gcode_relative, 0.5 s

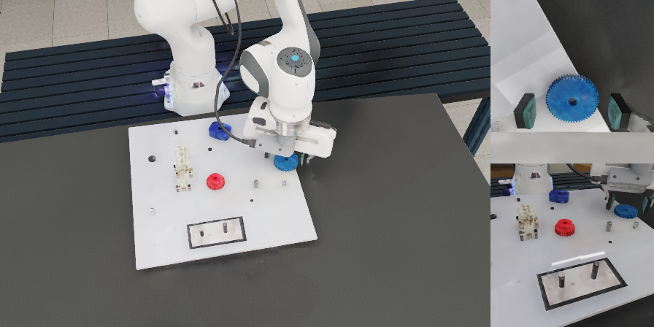R 352 143 17, 0 0 -100, 55 84 0, 72. Camera 1055 -143 985, -59 15 -80, 27 96 -1

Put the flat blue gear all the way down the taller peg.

G91 G1 X-0.6 Y0.5 Z-2.3 A0.0 B0.1 C0.1 S31.9
